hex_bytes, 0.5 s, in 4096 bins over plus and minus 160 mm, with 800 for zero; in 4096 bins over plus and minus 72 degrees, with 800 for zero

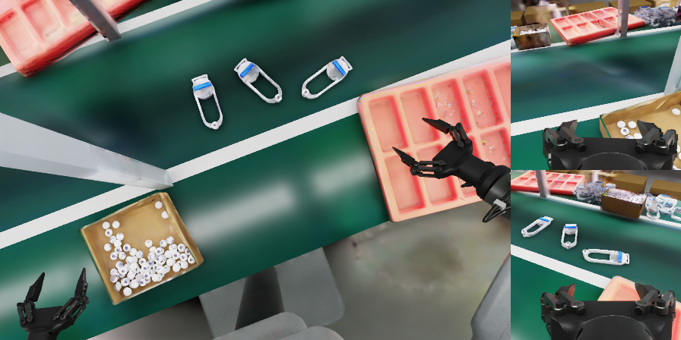R 319 703 149, -53 58 61, 72 -6 69, 89. L -434 722 -151, -11 60 79, 99 2 12, 89. Camera 871, -2 99 10, 100 2 0

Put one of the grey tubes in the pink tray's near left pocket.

9398D58EC89F789700000800800800800800800000
